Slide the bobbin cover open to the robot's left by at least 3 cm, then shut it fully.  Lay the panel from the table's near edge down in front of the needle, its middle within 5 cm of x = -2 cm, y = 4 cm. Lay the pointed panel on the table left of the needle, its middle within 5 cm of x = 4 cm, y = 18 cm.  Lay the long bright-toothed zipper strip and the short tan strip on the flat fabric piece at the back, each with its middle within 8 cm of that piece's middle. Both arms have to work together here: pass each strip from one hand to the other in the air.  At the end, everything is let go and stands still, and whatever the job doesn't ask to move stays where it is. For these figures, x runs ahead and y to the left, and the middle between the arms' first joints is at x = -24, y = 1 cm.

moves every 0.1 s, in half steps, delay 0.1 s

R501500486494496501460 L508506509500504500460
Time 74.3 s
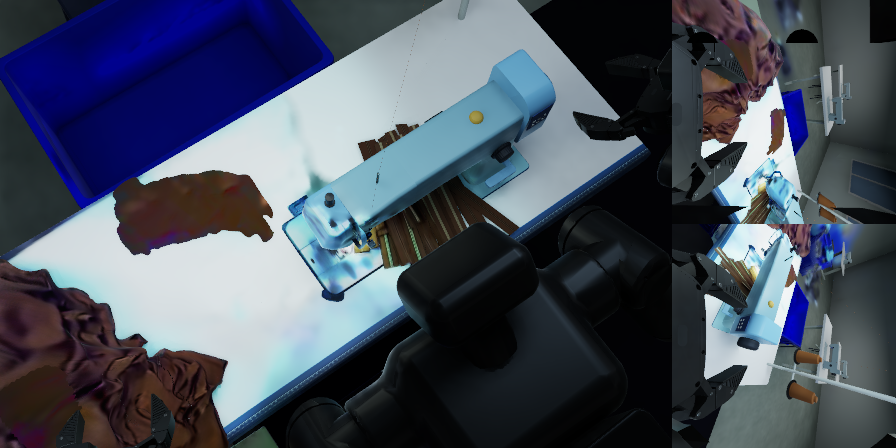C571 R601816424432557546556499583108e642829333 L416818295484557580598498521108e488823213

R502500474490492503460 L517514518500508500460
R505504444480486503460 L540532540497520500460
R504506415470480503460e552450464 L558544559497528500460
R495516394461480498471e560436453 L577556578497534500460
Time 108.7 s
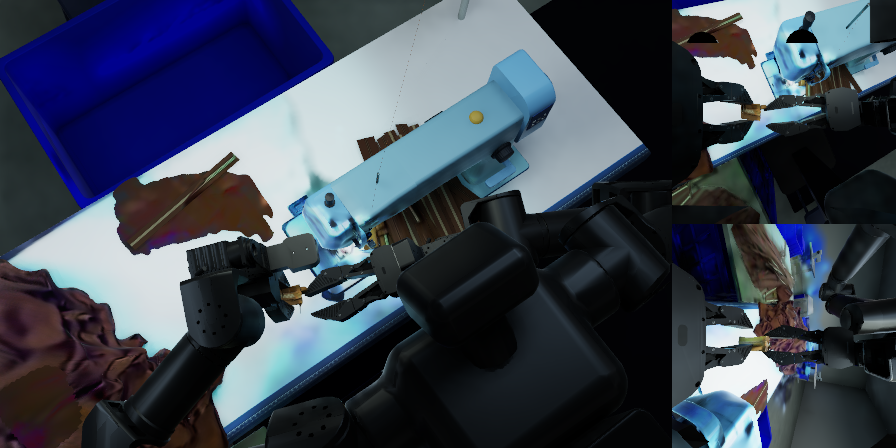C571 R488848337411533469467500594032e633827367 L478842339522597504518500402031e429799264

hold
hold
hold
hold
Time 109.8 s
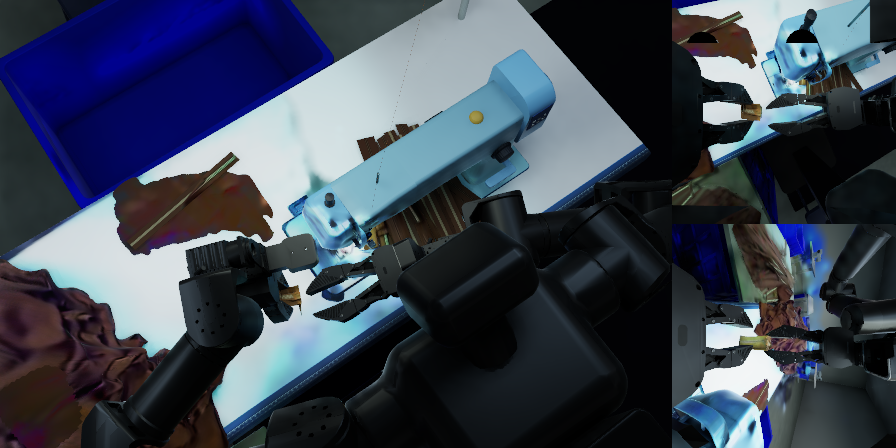C571 R489849337411533469467500595042e635826367 L477842338522598504518500402031e429799264

R555498524501502498507 L450506523498494513490e489468512
R571504536501504496500 L445512546498488513490e489470534
R579508542501506496500 L437512567498480516490
R580510543502508494500e566404515 L454518591497472508490
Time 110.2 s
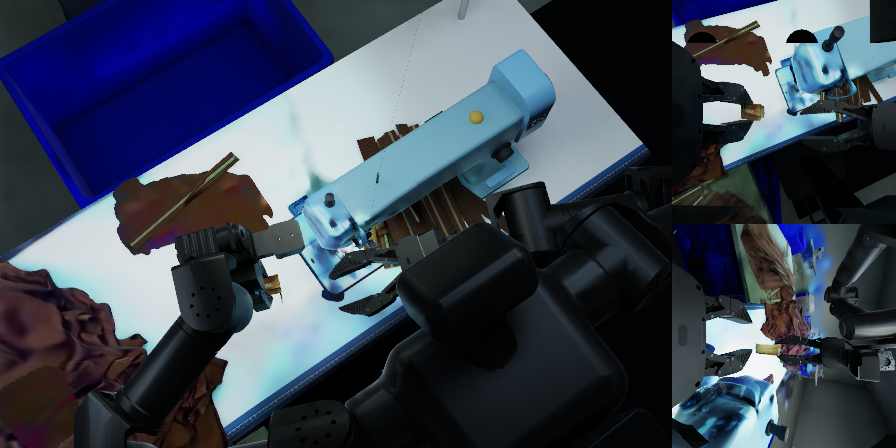C571 R500849343411534471469500595054e645814370 L467844345513599504525501403031e428795269

R581514546502510491500e555394524 L471520606498464503490
R578512549502510491500 L482522614499464502490e515492606
R580514543502508491500 L486522615499466502490e521482606
R581518546503508490500 L479520617499470502490
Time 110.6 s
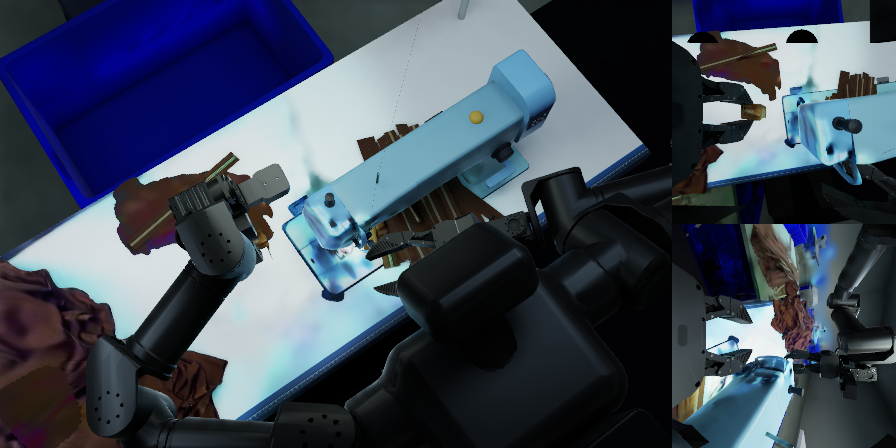C571 R515850352410538478477500597054e653792377 L461848367509599505547500412031e430796288

R582522544501508488500 L482522617500472500490
R582522544501508488500 L484524611500476500490
R583524543502510487500 L485524606500482500490e548486586
R576522542502510487500 L480524590500484500490e543480572
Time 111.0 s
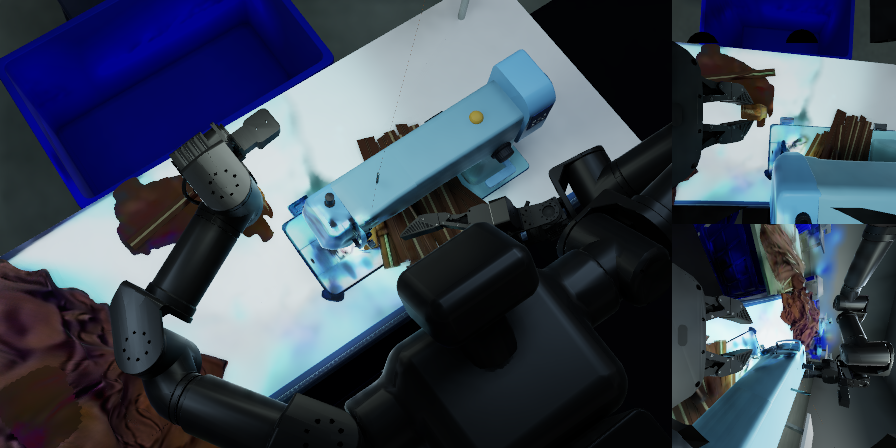C571 R531852362411543486484500599054e647767390 L458853390508599506562500421031e438795307

R570518540500508490500 L472520577499486502490
R555512536500506493500 L464522548499488502490
R544512531500506493500 L458522529500490500490
R528506519501504496500 L456518502501494498490
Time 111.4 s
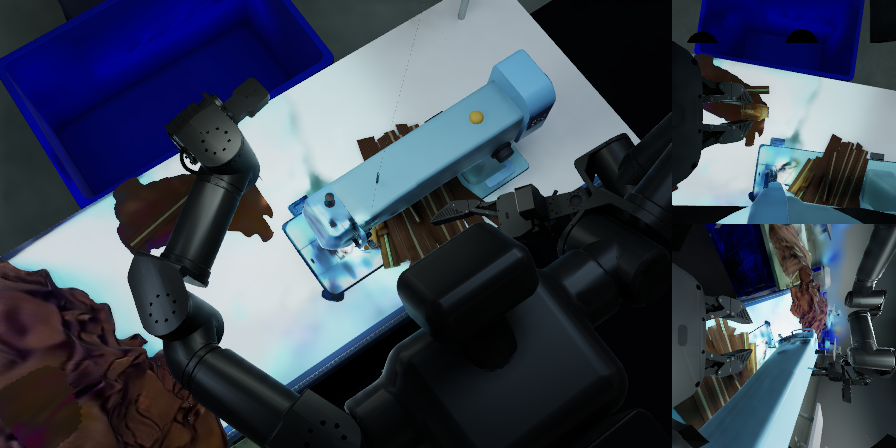C571 R542855369413548490489501599054e642756394 L454857403507600507567500426031e446793318

R518504513 L464514485
R508500506 L465512474
R500500503 L472512471
L473514472
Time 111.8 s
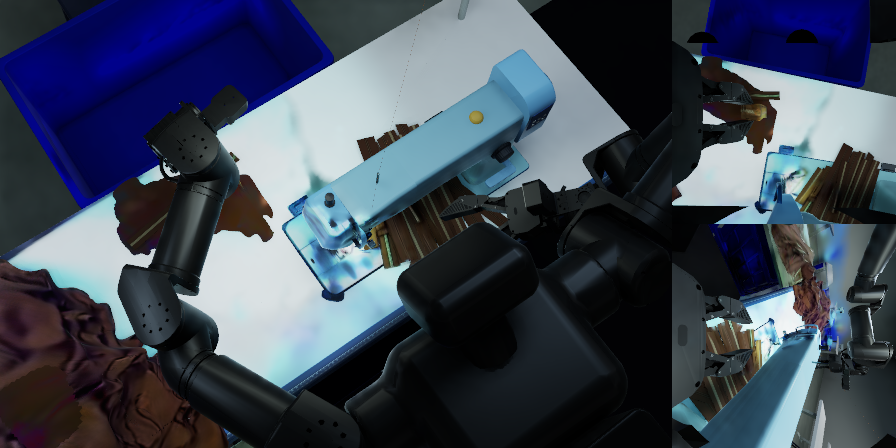C571 R547856372414550492491501600054e640754394 L444860400507600507570500428031e443794314

L473516472
L475520474
L475524474
L478526473
